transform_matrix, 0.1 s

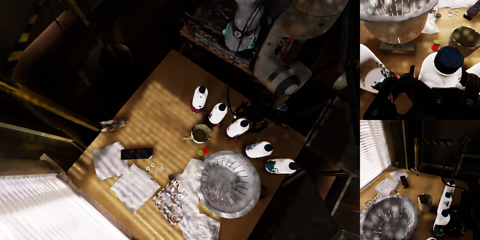R 421 243 148, 73 -15 -67, -16 -99 5, 78. Camera 707 116 1009, -19 -14 -97, -56 83 -1
matrix: 0.666 -0.156 0.729 0.421 -0.069 -0.987 -0.148 0.243 0.742 0.049 -0.668 0.148; gripper: 0.078

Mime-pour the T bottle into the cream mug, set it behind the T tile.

matrix: 0.661 -0.173 0.730 0.417 -0.083 -0.984 -0.158 0.246 0.746 0.044 -0.665 0.148; gripper: 0.088
